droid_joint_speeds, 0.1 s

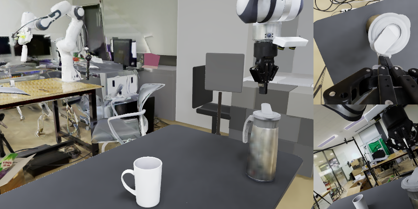R joints -35 9 -9 -120 0 125 -31, 393 -391 306, -6 1 -100, 23 97 -1, 0. Camera 64 501 483, 66 -71 -25, -73 -68 0

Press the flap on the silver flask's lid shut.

[-0.01, -0.02, -0.01, -0.04, 0.02, 0.03, -0.04, 1.00]
